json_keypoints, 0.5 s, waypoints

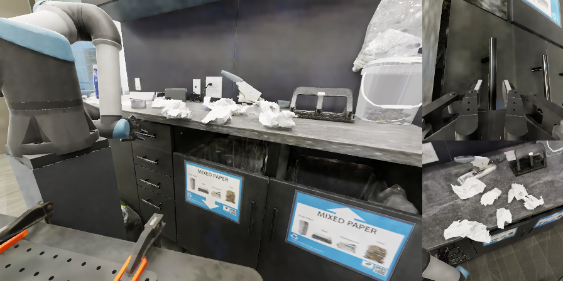R 398 224 -103, 75 -42 -51, -57 0 -82, 28. Camera -152 -470 150, 83 46 -32, 49 -87 2
{"arm": {"points": [308.2, 275.0, -40.9, 411.5, 224.4, -82.9, 384.0, 224.3, -122.6]}}

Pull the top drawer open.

{"arm": {"points": [306.4, 273.8, -40.7, 406.4, 223.4, -87.7, 385.6, 223.4, -117.7]}}
